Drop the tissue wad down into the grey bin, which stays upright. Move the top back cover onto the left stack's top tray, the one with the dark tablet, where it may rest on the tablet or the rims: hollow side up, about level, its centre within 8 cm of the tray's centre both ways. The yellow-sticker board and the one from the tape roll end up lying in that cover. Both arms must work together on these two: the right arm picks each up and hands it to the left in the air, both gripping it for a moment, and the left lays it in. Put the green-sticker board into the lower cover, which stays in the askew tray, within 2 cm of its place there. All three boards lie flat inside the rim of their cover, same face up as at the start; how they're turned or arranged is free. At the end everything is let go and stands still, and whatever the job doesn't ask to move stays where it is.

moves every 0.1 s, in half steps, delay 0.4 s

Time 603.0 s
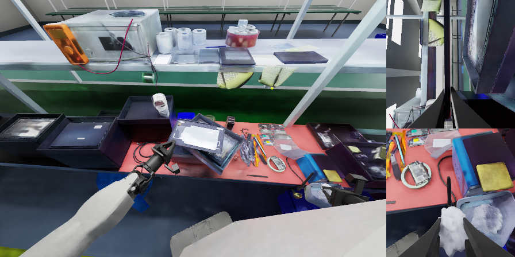C551 R643652284514575565597502478027e589611150 L472619328558501582500600499007e379605195 E482550

R510506497500502502490
R514504495
R512502497500502500490
R514502497e489512509
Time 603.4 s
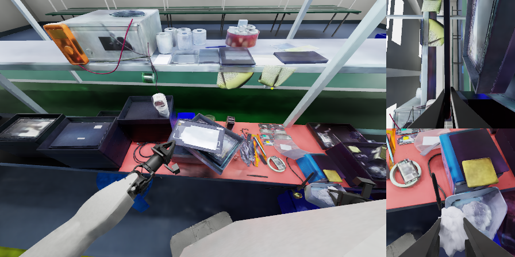C551 R648654282515575565597501476027e588612151 L472619328558501582500600499007e379605195 E482550

R508498498e485514511
hold
R496498502
hold
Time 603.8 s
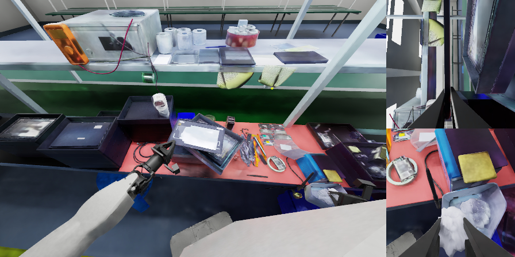C551 R650655280516575564597501475027e587613151 L472619328558501582500600499007e379605195 E482550

hold
R504510508 L481494487500494500494
R509524515 L461490472500488500494
R511534517 L444488459500484500494
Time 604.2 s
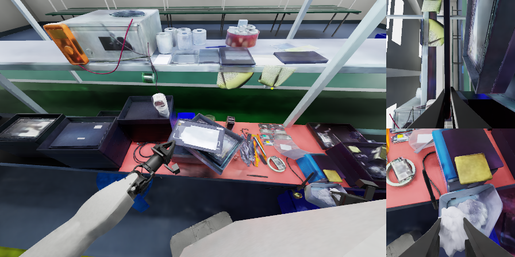C551 R651655280516575564597501474027e586615153 L472619328558501582500600499007e378604194 E482550

R513530521 L438496453498484502494
R511520517e503518518 L452498461498486502494
R511518515e499518518 L450494463500486502494
R509518516 L444492461500484500494
R509518514 L450488463500486500494
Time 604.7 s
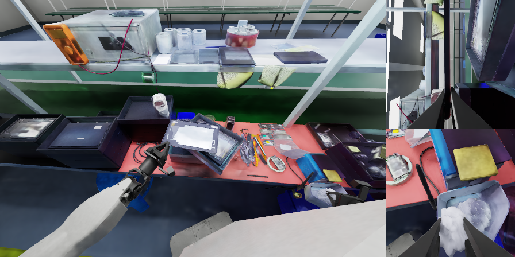C551 R652661282515575564597502474027e586617155 L463617322550500587501600500007e376598187 E482550

R507514512 L440494467498486502494
R505512512 L434494468498484502494
R507510510 L441492473500486502494
R506502508500500498516 L439494475500486502494
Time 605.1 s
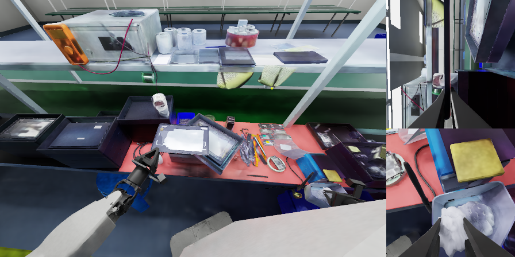C551 R654666284516575564596502473027e587620158 L453616315541500591502600500007e372589178 E482550

R504496506500500498516 L433494476500484502494
R502494504500500498514 L439494479498486502494
R502496502500500498517 L439498479498486502494
R504496502502500498515 L431494482500484502494
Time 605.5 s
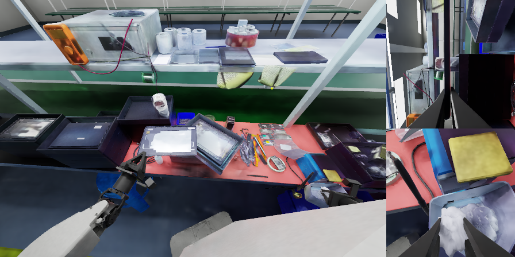C551 R655669285516575564596502474028e588621159 L440614310532499595501600500007e370579171 E482550

R502496502502500498509 L437496487500486502494
R502494502 L432498490498486502494
R502496500 L426498492498484502494
L432496494500484502494
